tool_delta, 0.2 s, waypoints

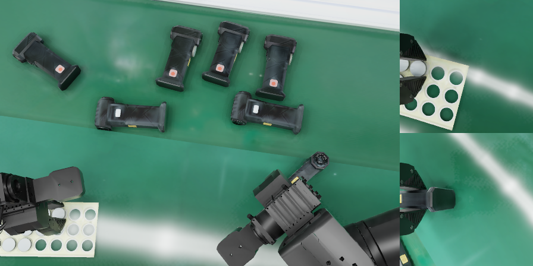R 172 762 99, 26 94 22, -65 0 76, 28. L -292 793 54, 0 100 -1, 24 0 -97, 25. Camera 810, 0 96 27, 100 0 0

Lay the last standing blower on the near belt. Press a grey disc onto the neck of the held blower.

R542547473493500485472 L531487457501501486494
